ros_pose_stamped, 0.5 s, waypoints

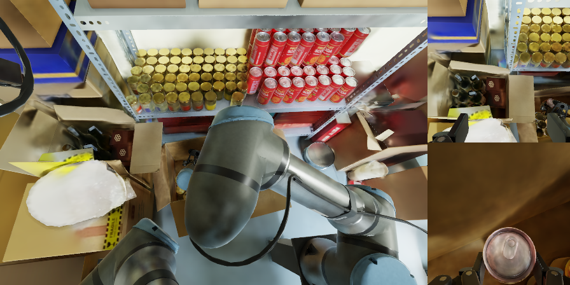R 452 67 107, 50 -18 -85, -34 -94 0, 56. L 374 367 794, 49 2 -87, 2 -100 -1, 87. Camera 148 58 1026, 41 -8 -91, -9 -100 4
right_pose: {position: {x: 0.4518, y: 0.0671, z: 0.1074}, orientation: {x: 0.947, y: -0.166, z: 0.272, w: 0.046}}
right_gripper: {position: 0.0559}
left_pose: {position: {x: 0.3743, y: 0.3666, z: 0.7935}, orientation: {x: -0.967, y: -0.008, z: -0.255, w: 0.006}}
left_gripper: {position: 0.0872}

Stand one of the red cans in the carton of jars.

right_pose: {position: {x: 0.4522, y: 0.0677, z: 0.1055}, orientation: {x: 0.947, y: -0.166, z: 0.273, w: 0.046}}
right_gripper: {position: 0.0670}
